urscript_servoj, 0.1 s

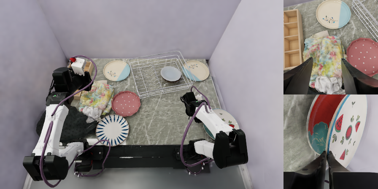R joints 9 69 37 -52 46 5, 172 -394 102, 22 -70 -69, -6 -71 70, 7. L joints 2 59 59 -27 16 8, 326 281 280, 87 -23 -43, -26 -97 0, 54. Camera -174 3 955, 52 -2 -85, -1 -100 2
servoj([0.1625, 1.2012, 0.6460, -0.9082, 0.8010, 0.0879]) # right
rq_move(235) # right
servoj([0.0336, 1.0323, 1.0315, -0.4746, 0.2730, 0.1401]) # left
rq_move(96) # left

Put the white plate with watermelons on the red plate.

servoj([0.1627, 1.2315, 0.6150, -0.8156, 0.9237, 0.0477]) # right
rq_move(255) # right
